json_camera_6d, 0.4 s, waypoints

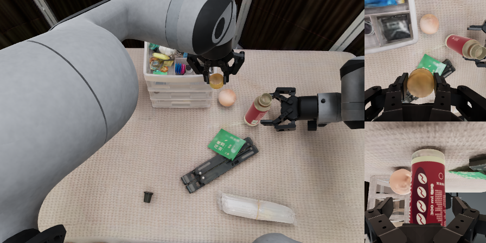R 265 -39 829, -91 1 42, -15 93 -34, 82. L 89 -114 658, 15 46 87, 98 5 -20, 35. Camera 839, -1 -37 -93
{"right": {"position": [0.265, -0.039, 0.829], "rotation": [0.392, 0.374, 0.840, -0.149, 0.927, -0.343], "gripper": 0.082}, "left": {"position": [0.089, -0.114, 0.658], "rotation": [0.135, -0.885, 0.446, 0.979, 0.050, -0.197], "gripper": 0.035}}

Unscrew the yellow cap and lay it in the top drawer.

{"right": {"position": [0.329, -0.016, 0.791], "rotation": [0.487, 0.253, 0.836, -0.037, 0.962, -0.269], "gripper": 0.082}, "left": {"position": [-0.025, -0.123, 0.650], "rotation": [0.119, -0.897, 0.426, 0.972, 0.019, -0.233], "gripper": 0.000}}
